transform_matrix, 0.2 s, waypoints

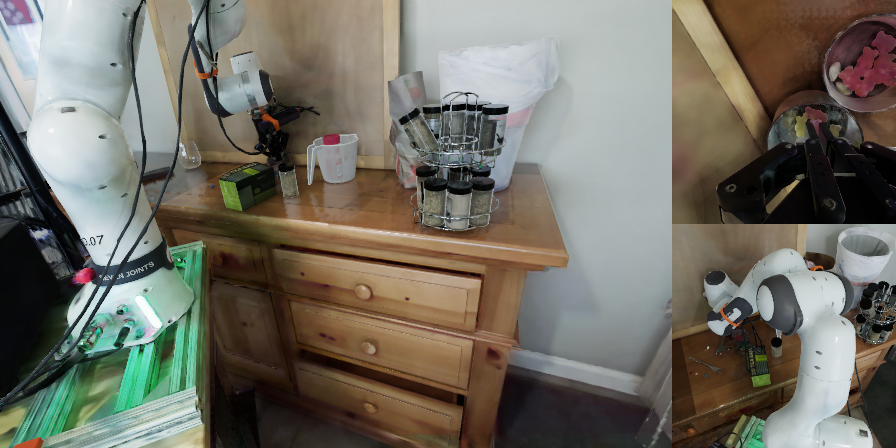R 363 525 34, 15 16 -97, -92 -33 -20, 7. Camera 206 -599 347, 26 85 -46, 94 -34 -9
matrix: 0.358 -0.921 0.152 0.363 -0.928 -0.334 0.163 0.525 -0.100 -0.199 -0.975 0.034; gripper: 0.007

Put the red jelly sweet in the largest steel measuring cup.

matrix: 0.344 -0.924 0.164 0.366 -0.932 -0.316 0.175 0.529 -0.110 -0.213 -0.971 0.037; gripper: 0.021
